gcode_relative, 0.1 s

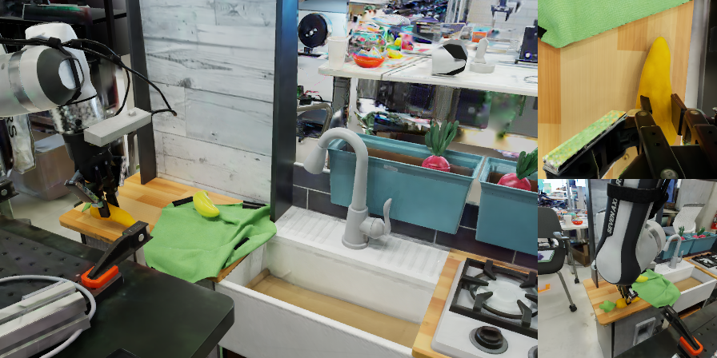R 537 145 40, 1 -20 -98, -100 -8 1, 19. Camera -37 -529 525, 78 44 -45, 49 -87 0

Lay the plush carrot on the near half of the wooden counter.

G91 G1 X-0.3 Y0.2 Z-2.4 A0.0 B0.0 C0.0 S0.0
